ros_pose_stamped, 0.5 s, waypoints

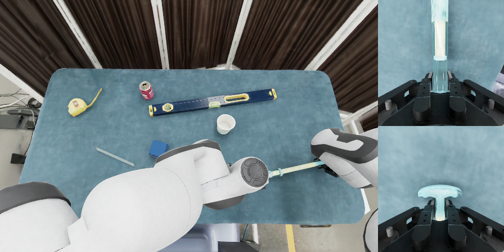R 412 -545 38, -1 0 -100, -97 -23 1, 16. L 323 -176 42, 0 0 -100, -97 -24 0, 24. Camera 251 -23 853, 35 0 -94, 3 -100 1
right_pose: {position: {x: 0.4120, y: -0.5448, z: 0.0381}, orientation: {x: 0.785, y: -0.619, z: -0.005, w: 0.002}}
right_gripper: {position: 0.0156}
left_pose: {position: {x: 0.3231, y: -0.1757, z: 0.0421}, orientation: {x: -0.786, y: 0.618, z: 0.000, w: 0.002}}
left_gripper: {position: 0.0242}

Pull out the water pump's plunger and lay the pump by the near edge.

right_pose: {position: {x: 0.3024, y: -0.5860, z: 0.0321}, orientation: {x: 0.741, y: -0.671, z: -0.004, w: 0.001}}
right_gripper: {position: 0.0003}
left_pose: {position: {x: 0.2572, y: -0.1265, z: 0.0339}, orientation: {x: -0.742, y: 0.671, z: -0.001, w: 0.002}}
left_gripper: {position: 0.0000}
